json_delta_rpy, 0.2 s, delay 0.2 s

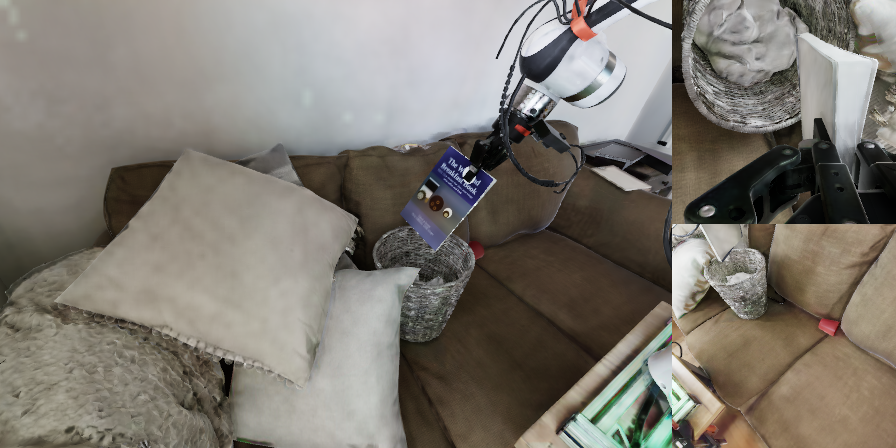R 509 54 501, 18 38 -91, -4 92 38, 10. Camera 69 722 832, 69 -45 -56, -51 -86 6

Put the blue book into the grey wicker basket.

{"arm": {"position": {"x": 0.5, "y": -0.3, "z": 0.2}, "rotation": {"roll": -0.3, "pitch": -0.1, "yaw": -0.2}, "grip": 0.00}}
